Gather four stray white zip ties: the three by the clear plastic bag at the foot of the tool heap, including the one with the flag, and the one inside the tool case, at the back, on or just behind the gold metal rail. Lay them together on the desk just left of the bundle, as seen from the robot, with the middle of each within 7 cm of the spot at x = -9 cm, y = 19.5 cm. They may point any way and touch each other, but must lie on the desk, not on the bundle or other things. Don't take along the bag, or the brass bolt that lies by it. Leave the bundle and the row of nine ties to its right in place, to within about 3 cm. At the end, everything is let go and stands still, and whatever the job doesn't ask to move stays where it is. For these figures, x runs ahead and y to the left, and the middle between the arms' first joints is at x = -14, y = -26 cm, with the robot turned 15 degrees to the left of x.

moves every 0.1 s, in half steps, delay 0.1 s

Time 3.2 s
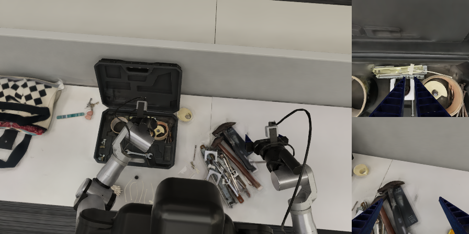C570 R588791337485562577599503517104e606758222 L469825365504582557600500492018e430774273

hold
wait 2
L500506502500502500500
L500508502500506500500
L500510502500506500500
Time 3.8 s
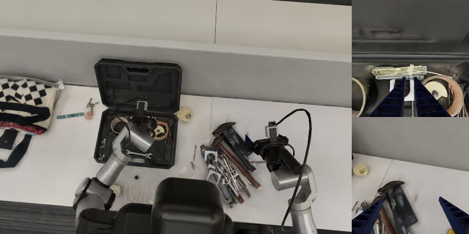C570 R588791337485562577599503517104e606758222 L469826365506582557599500490018e429773274

L498512500500506500500
L498512498498506502500
L498512500498506502500
L502510502
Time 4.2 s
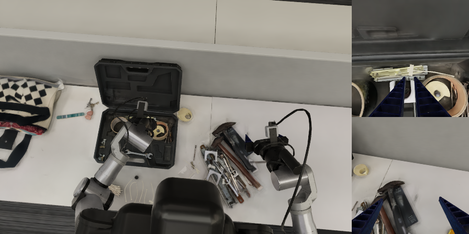C570 R588791337485562577599503517104e606758222 L470828365508582557599500486018e428773274

L500510502500506500500
L500510502500508500500
L498510500
L498512498500504500500
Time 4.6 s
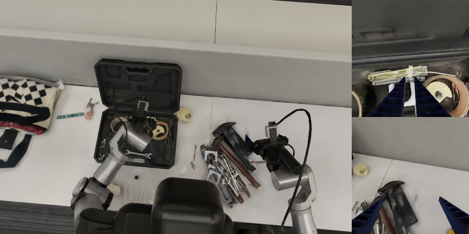C570 R588791337485562577599503517104e606758222 L470829366510582557598500482018e427773274

L500512500500506500500
L498514500498506500500
L500512500500506500500
L498508502500506502500
